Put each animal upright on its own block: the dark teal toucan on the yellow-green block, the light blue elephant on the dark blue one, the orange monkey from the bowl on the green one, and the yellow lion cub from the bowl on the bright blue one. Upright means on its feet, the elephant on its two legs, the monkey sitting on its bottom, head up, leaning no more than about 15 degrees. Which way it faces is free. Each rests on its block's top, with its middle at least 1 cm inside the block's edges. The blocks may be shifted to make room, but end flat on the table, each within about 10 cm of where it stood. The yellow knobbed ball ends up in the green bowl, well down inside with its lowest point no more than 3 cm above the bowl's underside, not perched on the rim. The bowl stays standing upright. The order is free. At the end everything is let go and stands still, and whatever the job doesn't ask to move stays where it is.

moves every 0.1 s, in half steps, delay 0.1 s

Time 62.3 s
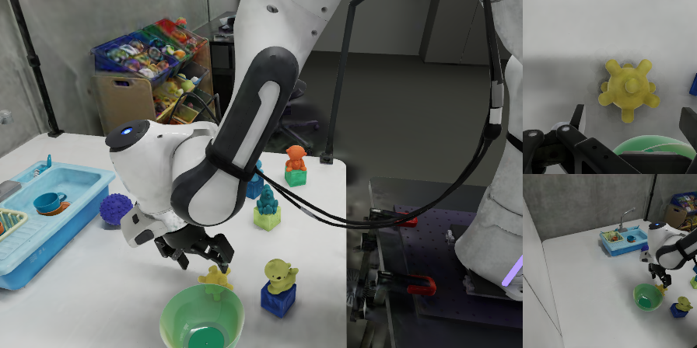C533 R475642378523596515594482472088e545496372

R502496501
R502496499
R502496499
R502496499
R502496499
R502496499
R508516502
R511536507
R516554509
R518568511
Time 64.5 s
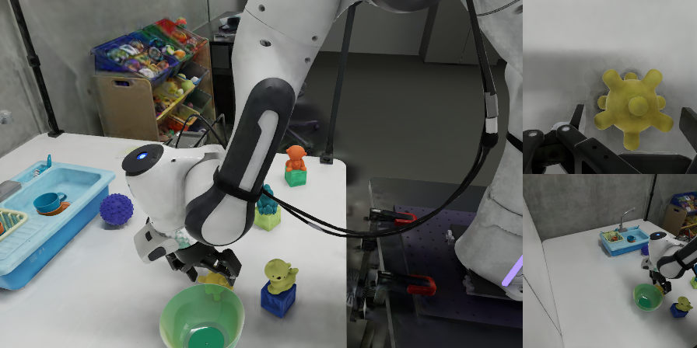C533 R478654380523596515594482472086e542502373

R498498501500500500460
R498498499500500500460
R499498498500500500460
R501500498498500499460
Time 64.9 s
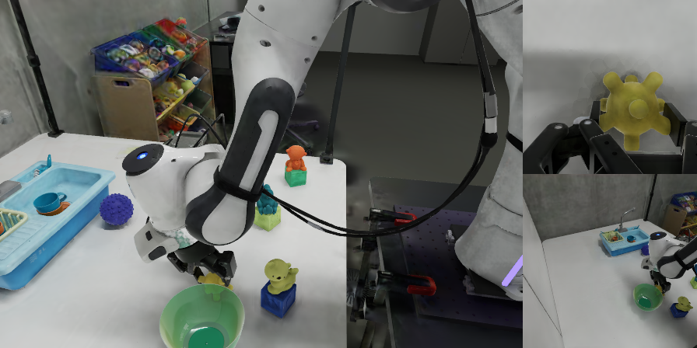C533 R478654380523596515594482472061e542502373

R501500498498500499460
R501500498498500499460
hold
hold
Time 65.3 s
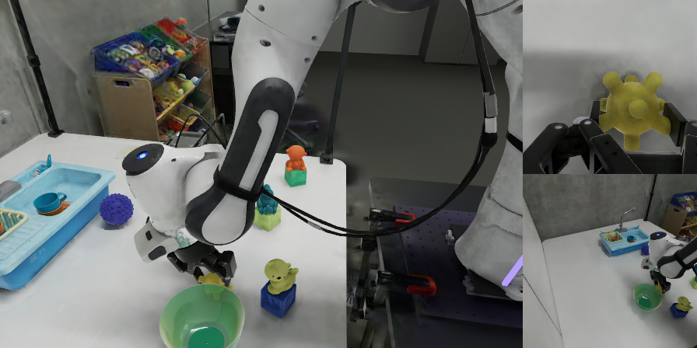C533 R478654380523596515594482472061e542502373

hold
hold
hold
hold
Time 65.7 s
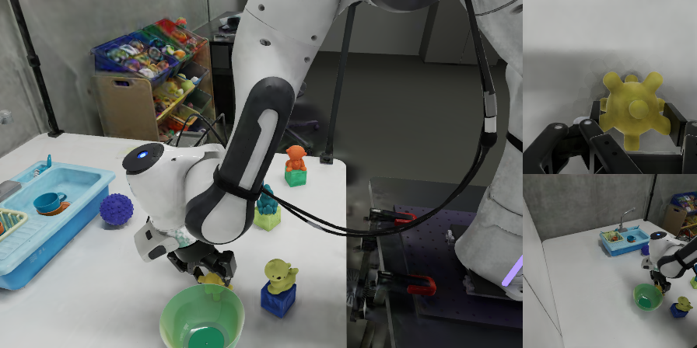C533 R478654380523596514594482472061e542501374

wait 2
R501486502
R502474507
R503446513
R507418521500500500490
R511378513499502504490
R522350504496504505490
R528340473496508507490
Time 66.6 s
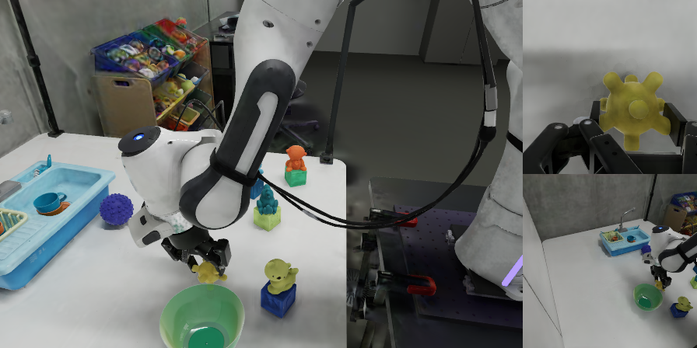C533 R474643383520597514595485471061e546495374

R536340446493510511490
R537368404490514514490
R538396378488518515490
R534442360487520517490
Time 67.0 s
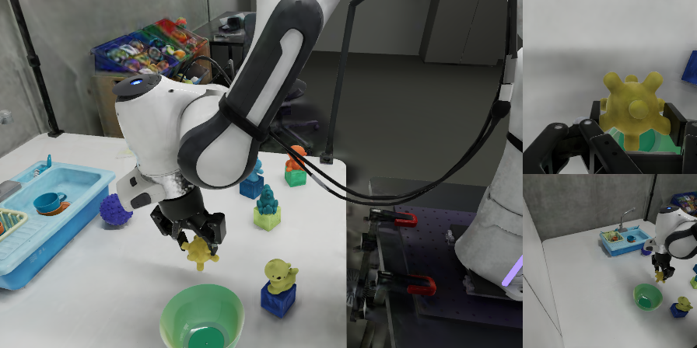C533 R473624373513599510594491469061e555484373

R528480354486522519490
R524520376487520517490
R521544402488520515490
R518552443491516512490
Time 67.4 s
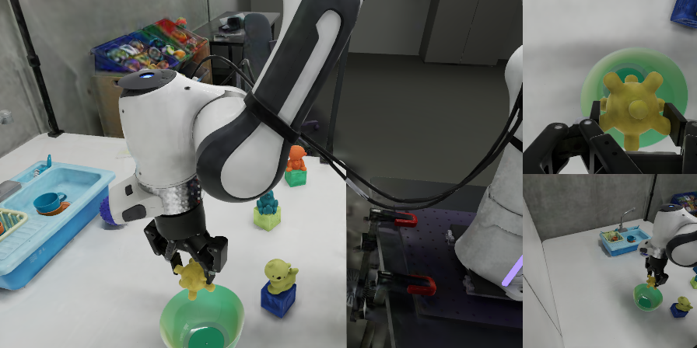C533 R474624351503600502592498462061e558481369

R512554470494514507490
R509536488497510503490
R507520496498508501490
R505504497499508502490
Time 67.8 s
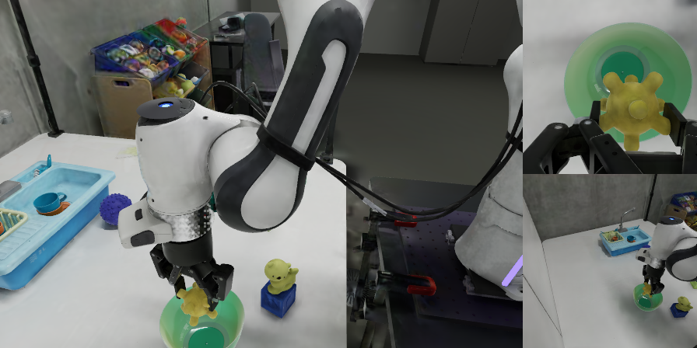C533 R475630349502600501592499460061e556482368

R502498499499508502490
R504496499499506502490
R504496499499506502490
R506496500
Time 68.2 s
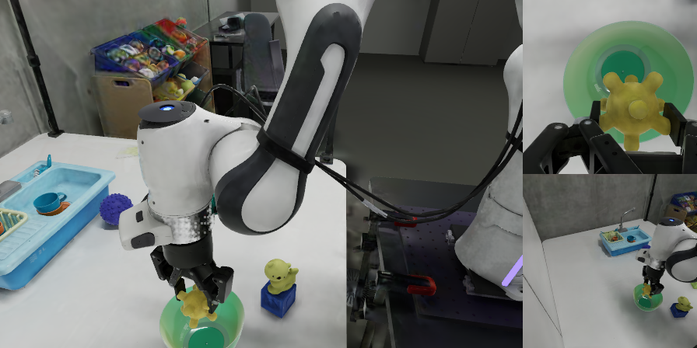C533 R475630348501600500591499459061e556483368

R506496500
R508496500
R506496502
R505494504
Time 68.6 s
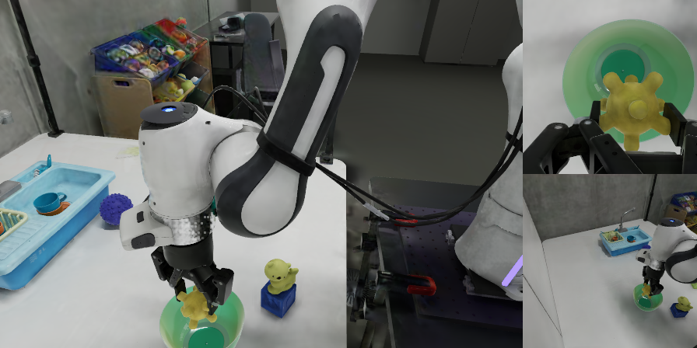C533 R475631348501600500590500457061e556483367

R503494503
R501494502
R502496501
hold
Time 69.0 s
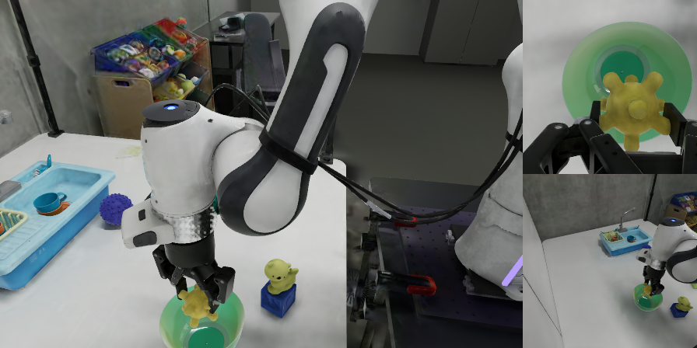C533 R476630349500600500590500457061e557482367

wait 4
R498516499
R498530499
R498552501
R495574503
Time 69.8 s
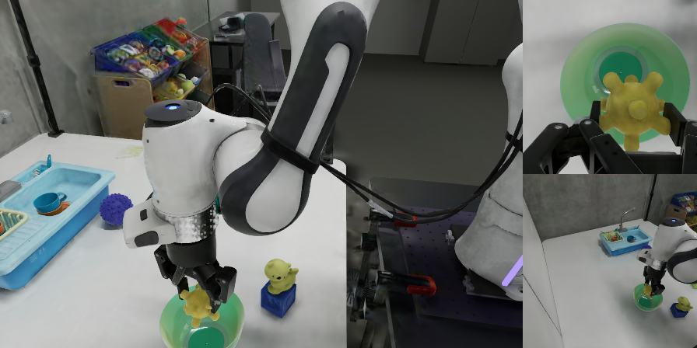C533 R476631349501600500590500457061e556483367

R493586502
R491590502
R485582500
R482574499
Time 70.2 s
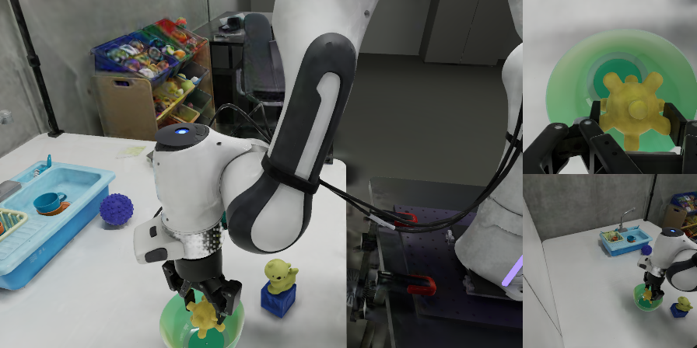C533 R478641349501600499590499456061e552488366

R478562498
R478556498
R477546500
R479540500
